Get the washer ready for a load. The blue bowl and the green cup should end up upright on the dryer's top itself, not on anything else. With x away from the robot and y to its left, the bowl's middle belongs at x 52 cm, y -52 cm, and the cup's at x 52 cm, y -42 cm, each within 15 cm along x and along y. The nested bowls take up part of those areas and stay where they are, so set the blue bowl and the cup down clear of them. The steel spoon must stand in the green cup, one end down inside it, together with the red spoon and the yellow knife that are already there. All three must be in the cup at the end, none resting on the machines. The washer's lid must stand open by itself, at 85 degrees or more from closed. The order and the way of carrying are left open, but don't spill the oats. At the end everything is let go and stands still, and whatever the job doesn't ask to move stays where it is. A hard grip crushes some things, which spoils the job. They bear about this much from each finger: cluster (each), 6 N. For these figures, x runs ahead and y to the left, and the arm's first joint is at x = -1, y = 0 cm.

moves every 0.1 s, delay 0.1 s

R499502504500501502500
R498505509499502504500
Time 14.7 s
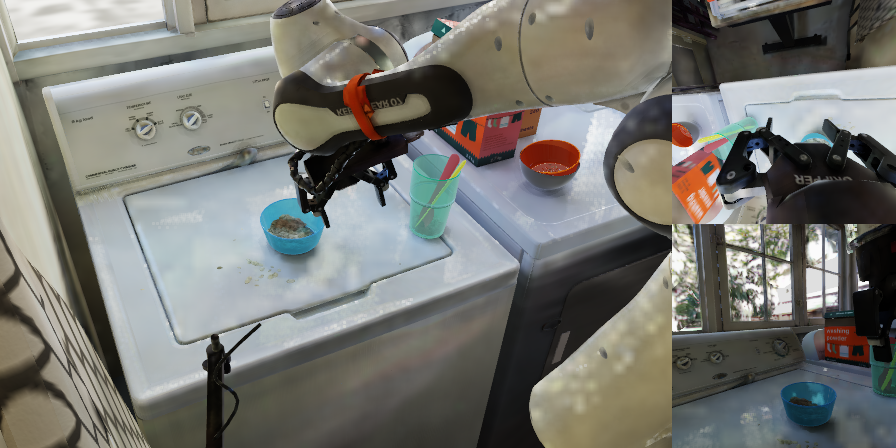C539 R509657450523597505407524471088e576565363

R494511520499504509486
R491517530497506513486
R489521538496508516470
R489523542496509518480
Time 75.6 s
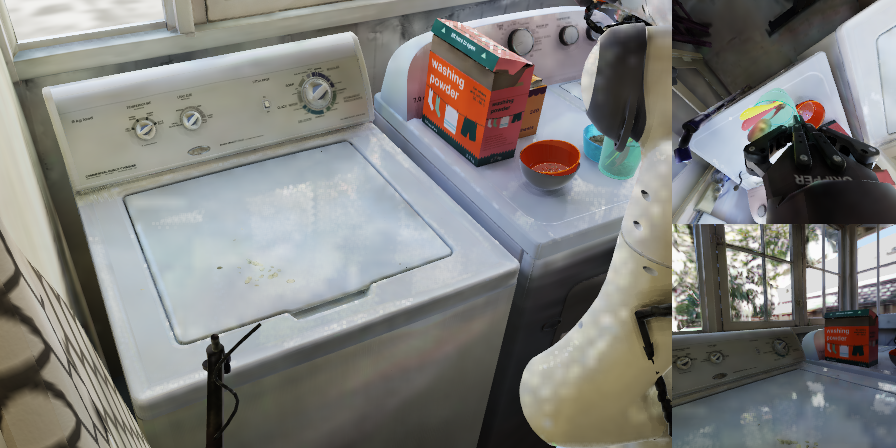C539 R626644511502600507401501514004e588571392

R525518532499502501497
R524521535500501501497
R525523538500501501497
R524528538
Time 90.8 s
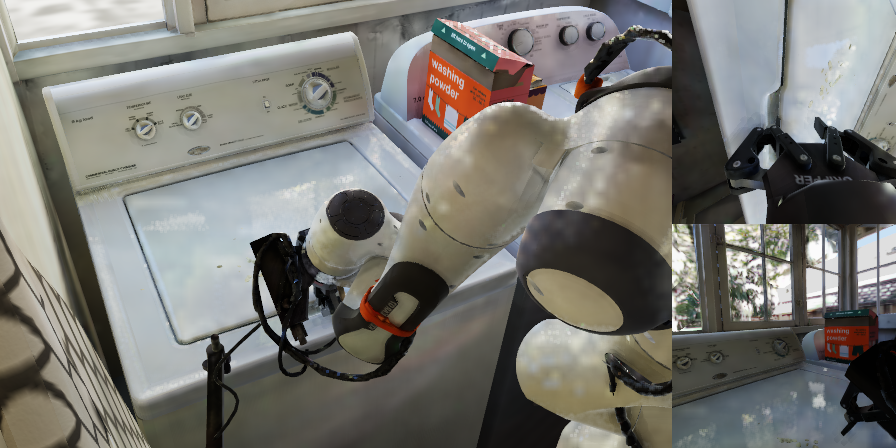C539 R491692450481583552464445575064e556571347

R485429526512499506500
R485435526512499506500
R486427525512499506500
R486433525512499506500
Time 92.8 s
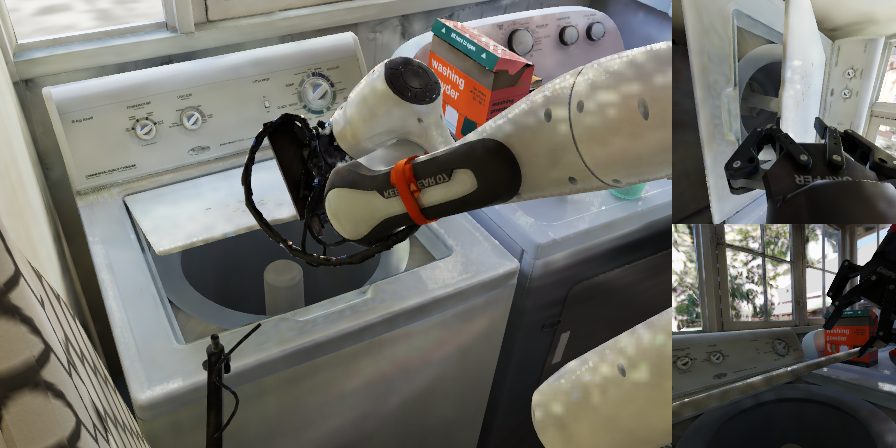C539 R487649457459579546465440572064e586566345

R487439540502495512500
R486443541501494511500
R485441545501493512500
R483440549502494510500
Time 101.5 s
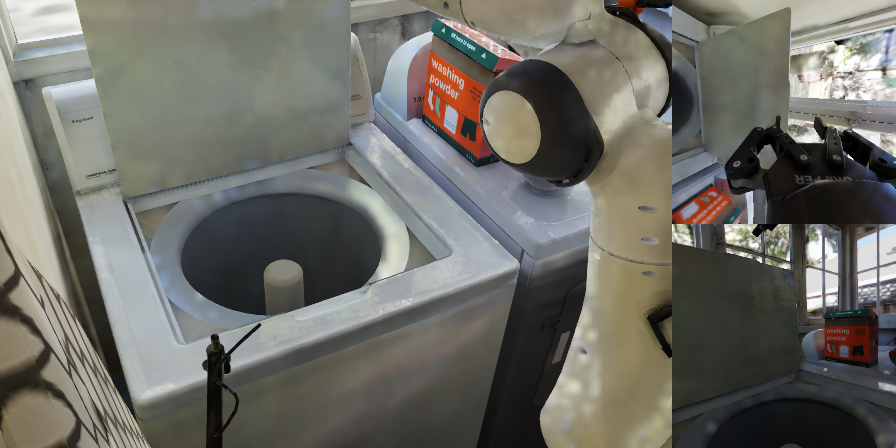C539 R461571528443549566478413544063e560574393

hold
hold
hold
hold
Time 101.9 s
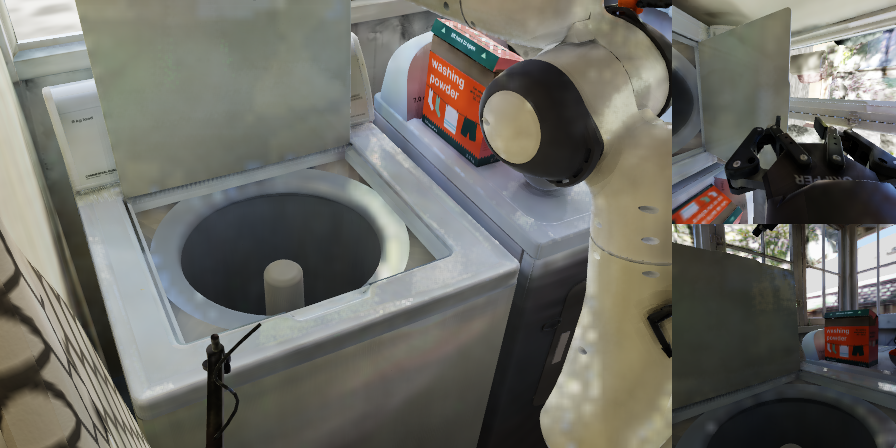C539 R461571528443549566478413544063e560574393

done
